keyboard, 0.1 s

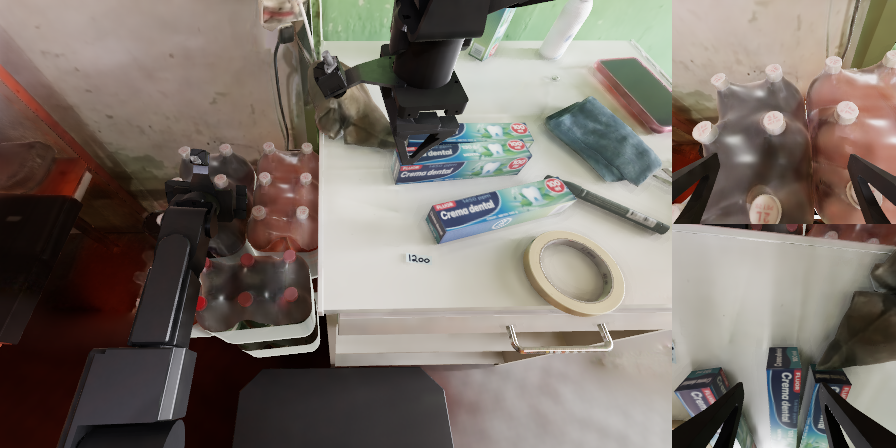R 86 267 280, 1 100 1, -10 0 99, 58. L -253 512 388, -10 53 84, 99 15 2, 99. Base. Camera 341, 1 86 51, 100 -1 0

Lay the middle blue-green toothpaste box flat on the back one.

R> a1 f2 w2 i1 L> x1
